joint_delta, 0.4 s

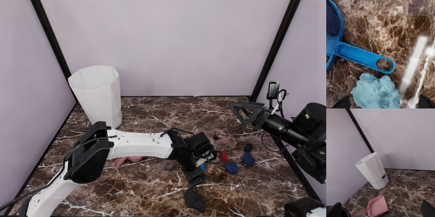R joints 20 42 28 19 -30 30, 260 -232 330, 68 73 9, 67 -57 -47, 95. L joints -69 139 113 -42 -1 -1, 197 -119 23, 13 -34 -93, -93 -38 1, 81. Camera -158 -3 676, 76 1 -65, 1 -100 -1

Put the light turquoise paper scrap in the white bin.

L506517485537501506493
